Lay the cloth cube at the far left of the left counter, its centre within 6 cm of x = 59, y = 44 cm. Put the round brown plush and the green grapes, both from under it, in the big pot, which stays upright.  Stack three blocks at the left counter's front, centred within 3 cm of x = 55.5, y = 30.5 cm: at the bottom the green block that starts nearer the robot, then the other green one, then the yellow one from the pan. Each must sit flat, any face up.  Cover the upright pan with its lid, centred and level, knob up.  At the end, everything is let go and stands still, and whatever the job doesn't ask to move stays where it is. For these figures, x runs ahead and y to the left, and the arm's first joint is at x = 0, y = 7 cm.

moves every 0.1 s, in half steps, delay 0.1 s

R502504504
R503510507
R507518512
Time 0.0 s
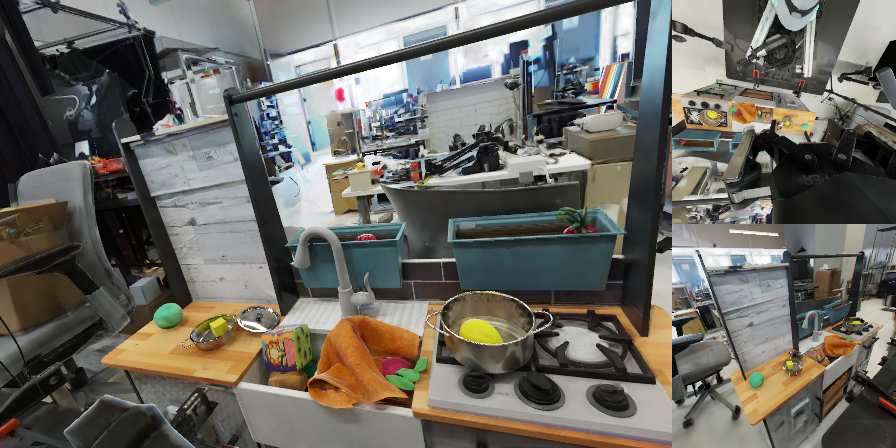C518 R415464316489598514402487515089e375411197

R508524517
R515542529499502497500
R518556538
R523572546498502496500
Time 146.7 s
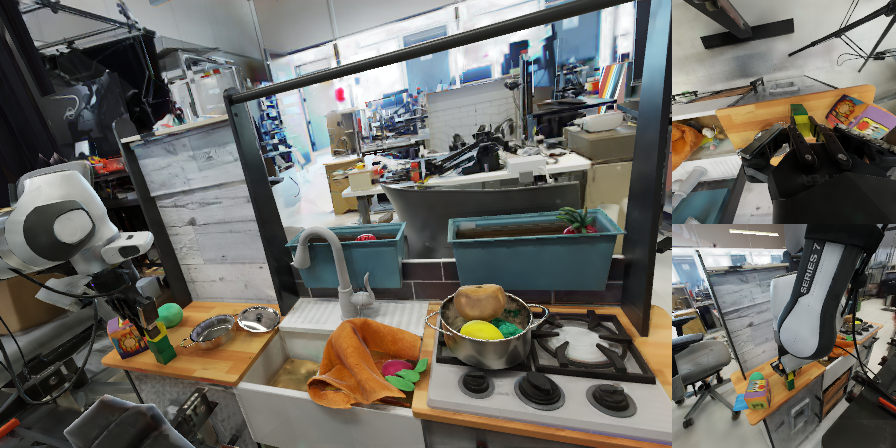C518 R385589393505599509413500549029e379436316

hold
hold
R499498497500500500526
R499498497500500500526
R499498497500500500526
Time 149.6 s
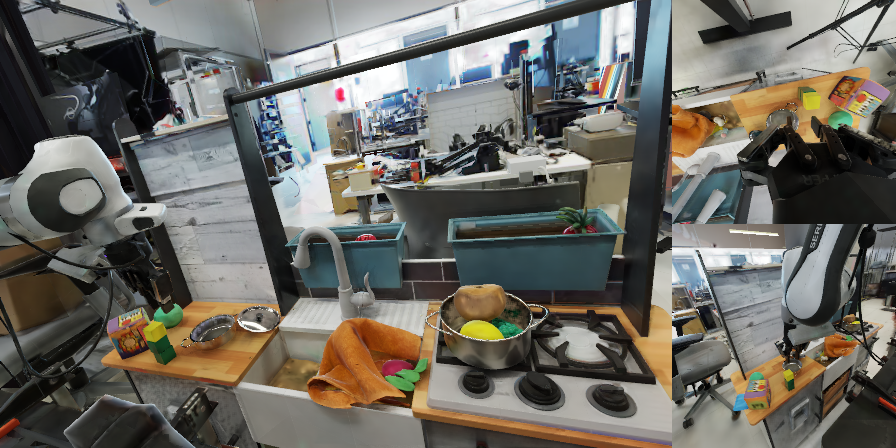C518 R397577395501599514415494552040e389427311

R560498525508500510500
R560500532510500511500
R569500540513500513500
R557504537510500511500
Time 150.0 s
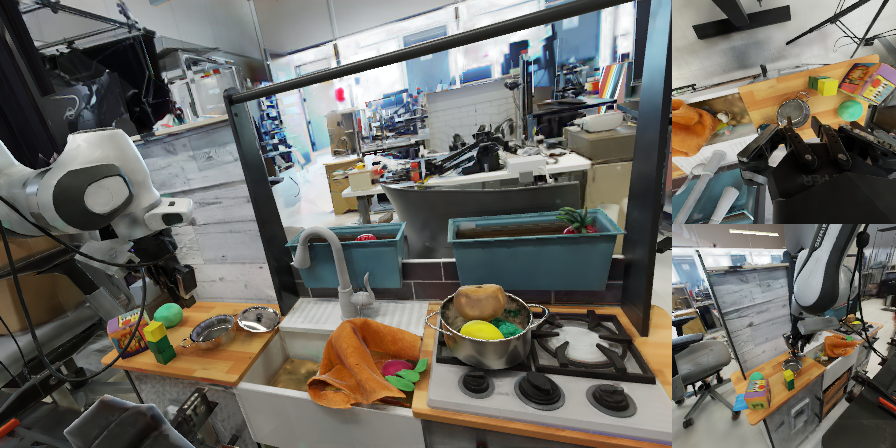C518 R408576396497598518416488552040e399428310

R566508538510500511500
R568512542511500512500
R575514547513500513500
R561516542511500512500
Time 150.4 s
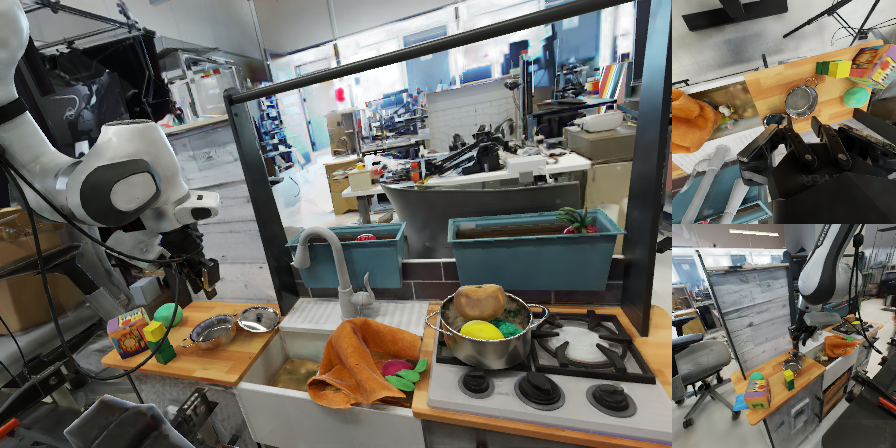C518 R418575399492597522417481553040e410429309

R567520544511500512500
R566522545511502512500
R565524547511502512500
R560524544511502512500
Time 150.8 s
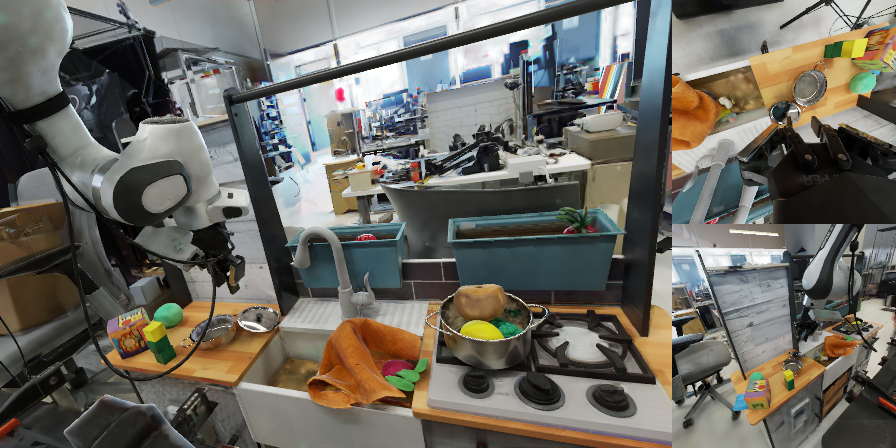C518 R429575402488595528419475553040e420433307

R545534537508500510500
R528540530505498508500
R515544529503498507500
R507540526501498506500
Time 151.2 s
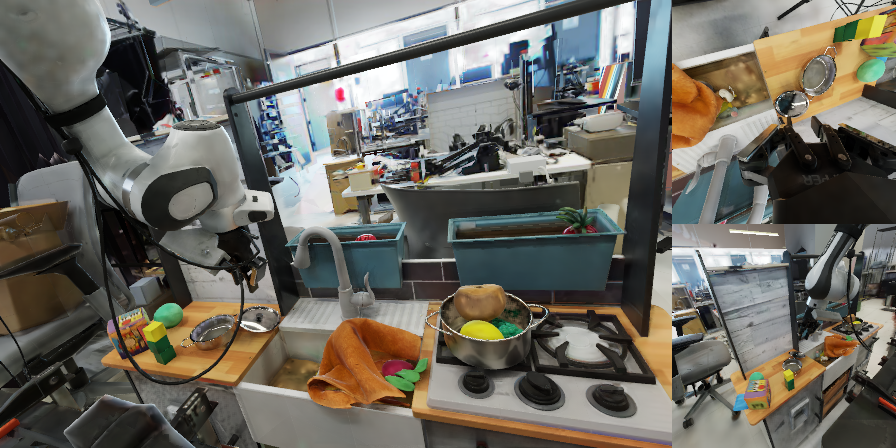C518 R437578405486594531420470553040e427438306

R505536525
R507532522
R510530521
R511530519
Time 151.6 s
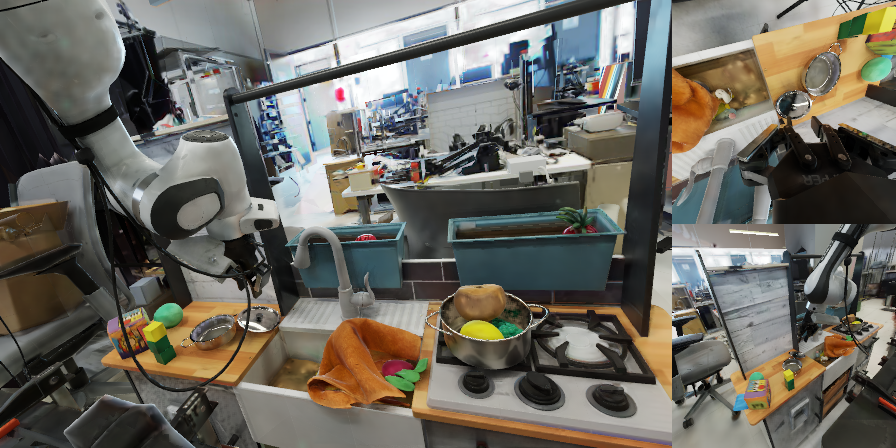C518 R437582406485594532421469552040e428442308

R512528518
R511524517
R507520514
R506516513
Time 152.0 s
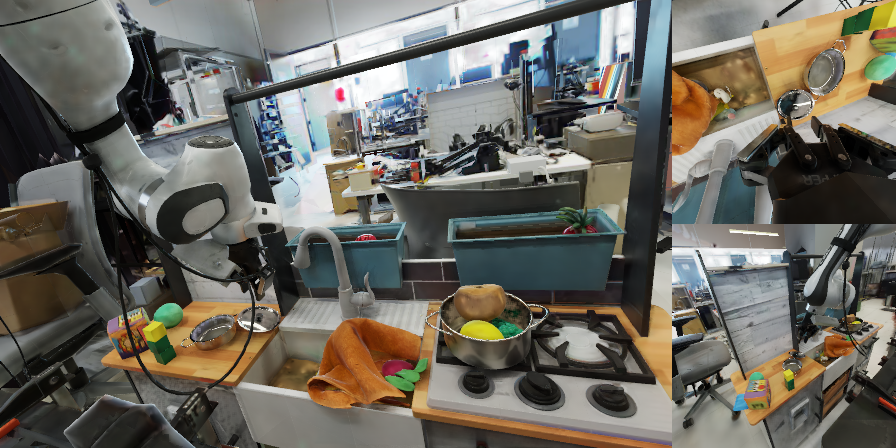C518 R438584407485594532421469553040e429444308

R504512512
R504512512
R504512512
R503512509
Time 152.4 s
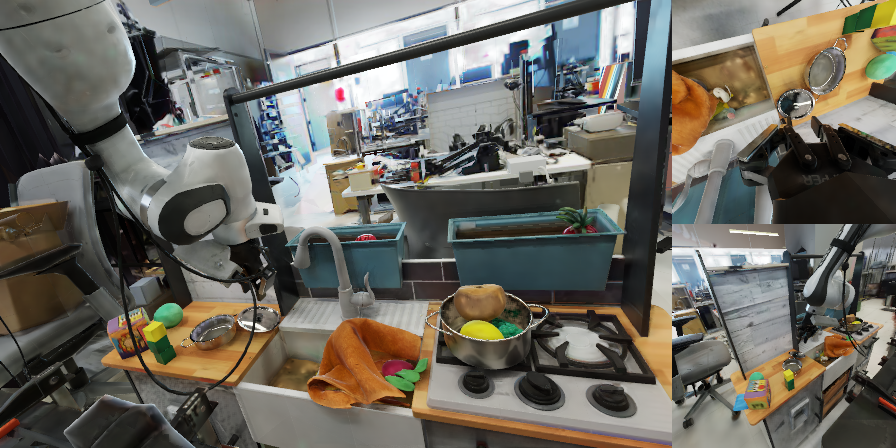C518 R439584407485593532421469552040e429445309

R501510506
R501506503
hold
hold
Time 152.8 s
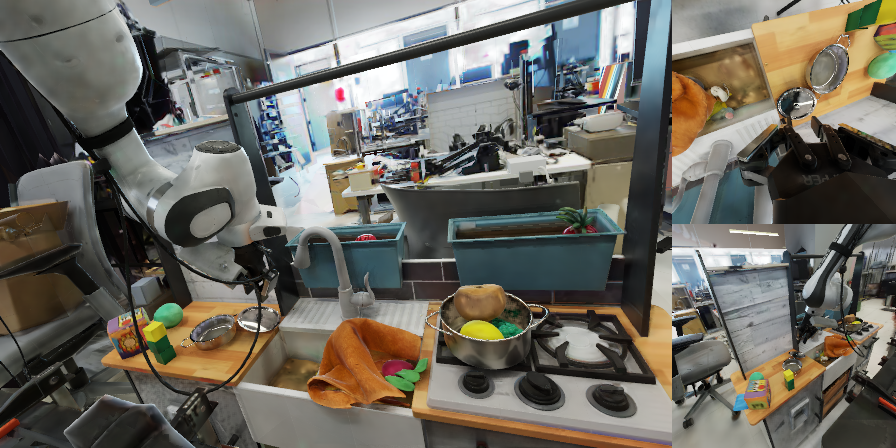C518 R439586408484593532420468552040e430447309

R498496499
R498496499
R499496497
R499498497
R499498497
R499498497
R499498497
R499498497
R499498497
R499498497
R499498497
R499498497
R499498497
R499498497
R497506501
R495516504498498499500
R491534511
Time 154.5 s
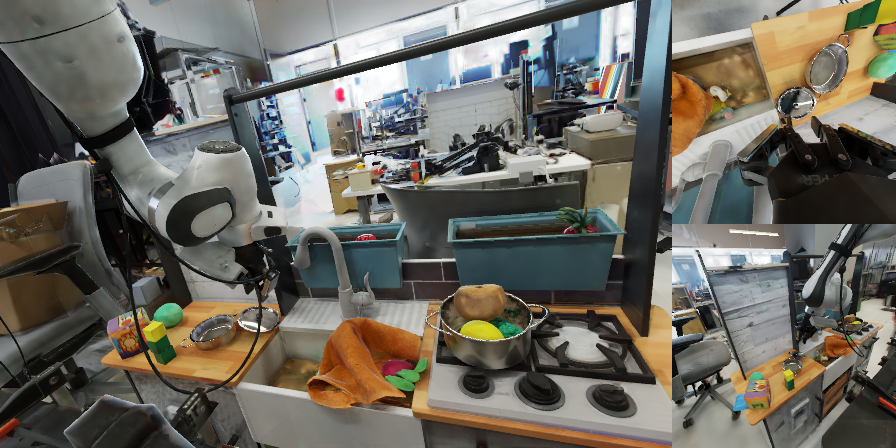C518 R439586409483593532421468552040e430447309

R488550518497498498500
R486562525
R490566529
R496562531
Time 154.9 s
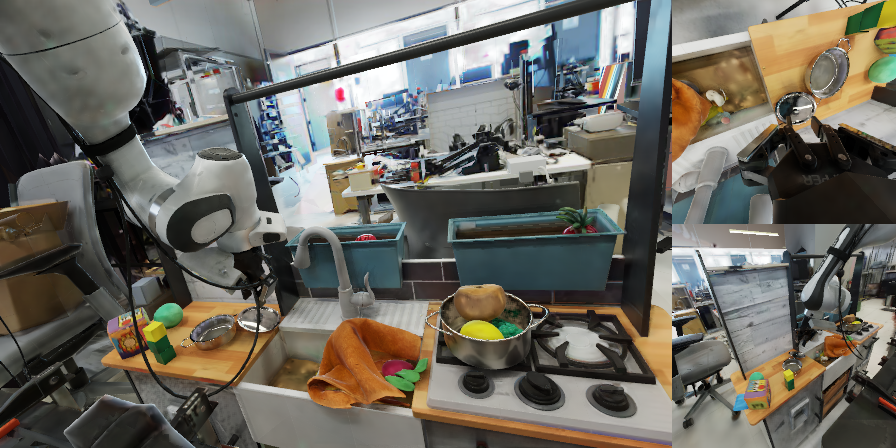C518 R436590409482594530420468551040e429449311

R504548527
R507542526
R508536524502500494500
R507536522500500493500
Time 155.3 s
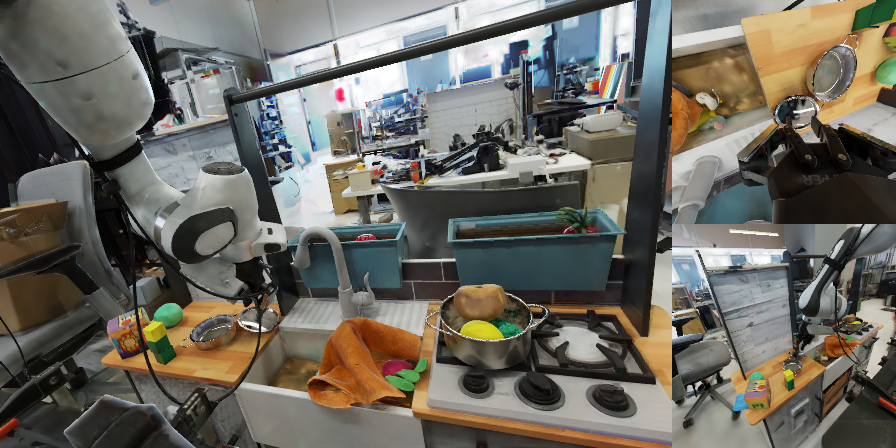C518 R435595410481594530420468551040e429454313

R506536520500500493500
R506538520500500493500
R505538522
R507534519
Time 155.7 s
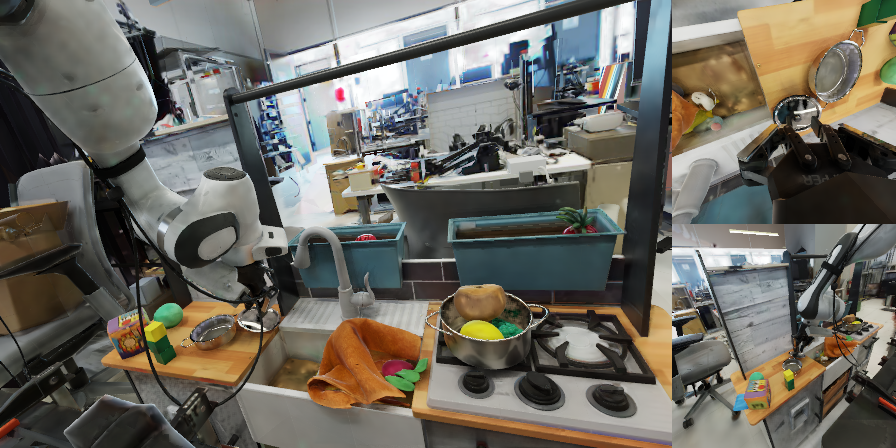C518 R435598411482594530420468551040e428457314

R506528516
R507522514
R508518513
R508518513
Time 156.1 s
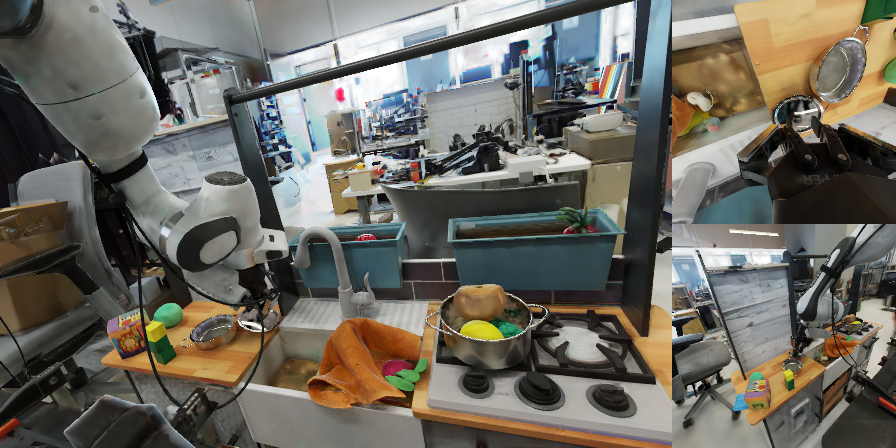C518 R435599412482594530420468551040e428459315

R507518512
R505518510
R503514509
R503508507
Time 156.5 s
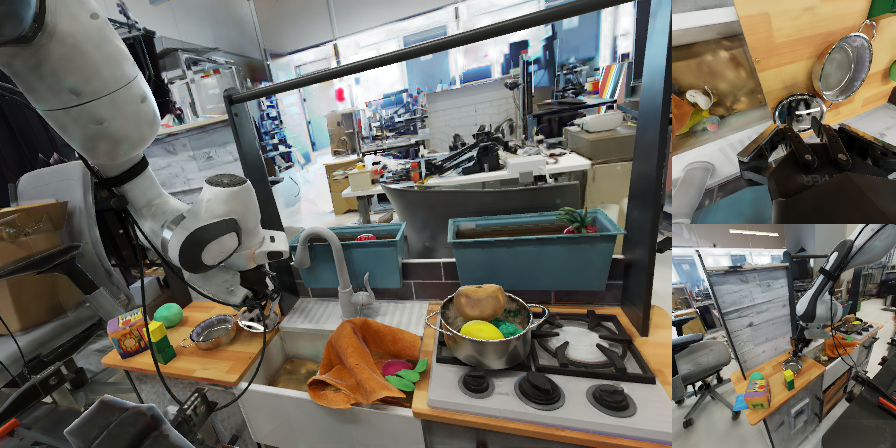C518 R435601413483594529419470551040e427460316

R505502503
R504498501
R504496498
R501496498
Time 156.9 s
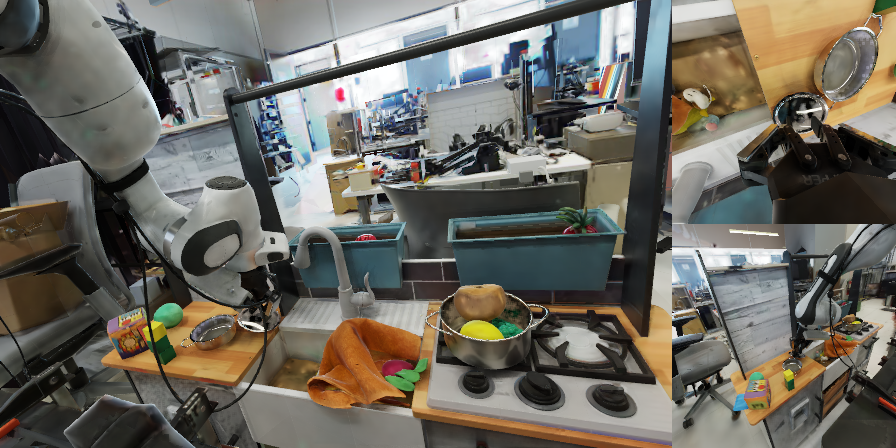C518 R436602414484594530419471551040e426462316

R499496497
R499498497
R498498496
R498498496
R498498496
R498498496
R498498496
R498498496
R498498496
R498498496
R499498497
R499496497
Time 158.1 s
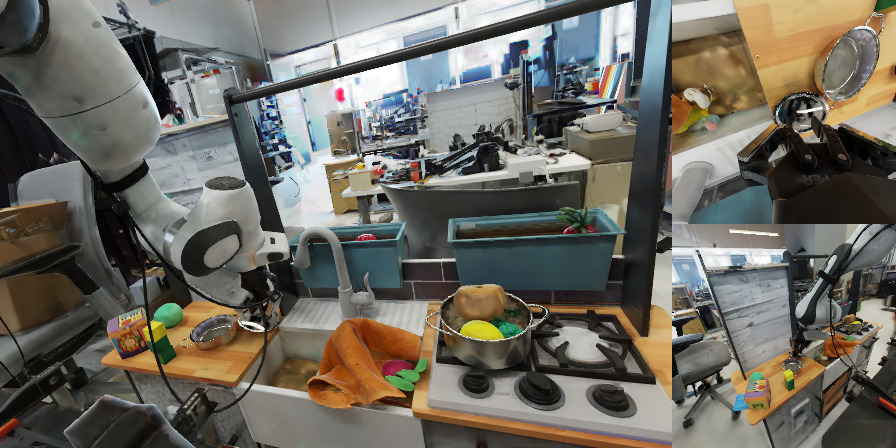C518 R436602414485594530419471551040e426462316

R498496499
R498496499
R498496499
hold
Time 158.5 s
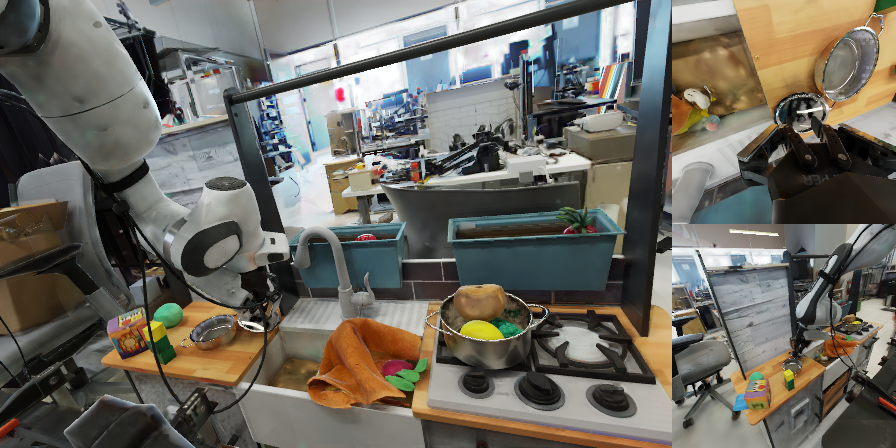C518 R436602414484594530420470551040e427462316

R500496500500500500460
R500496500500500500460
R500498500500500500462
R500500500500500500472
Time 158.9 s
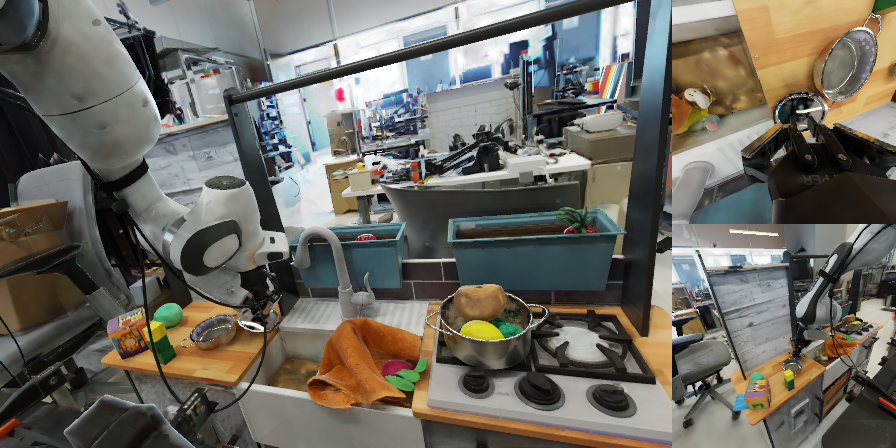C518 R436601414484594530419470551023e427461316

R500500500499500502482
R500502500499500502485
R500502500499500502485
R498502499499500502485
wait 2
R497488498
R495474497
R488450492
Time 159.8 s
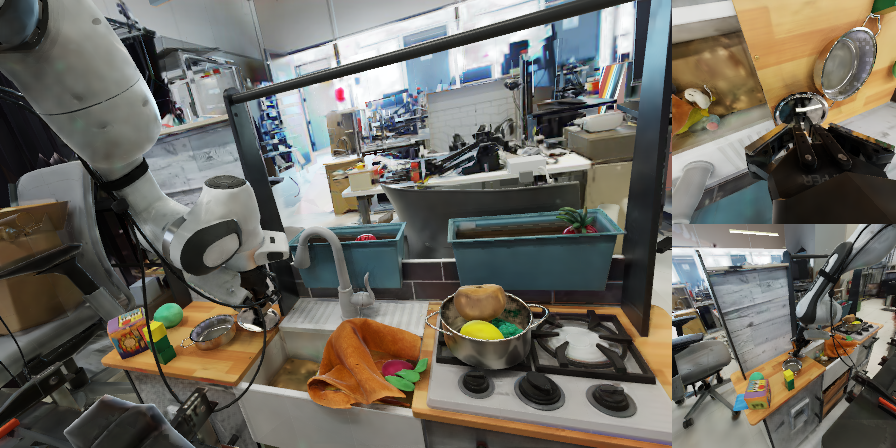C518 R436601414484594530420470551015e427460316

R482428488
R456420483498502492490
R433420478495502485490
R422444477495504475490
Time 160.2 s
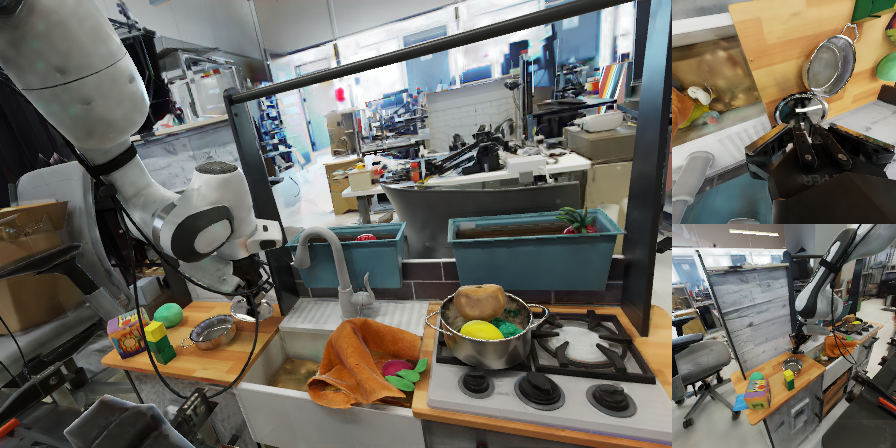C518 R433593414484594530419470551015e424454315

R422466477496504466490
R446482484498504470490
R458492487500506471490
R474494492500506474490
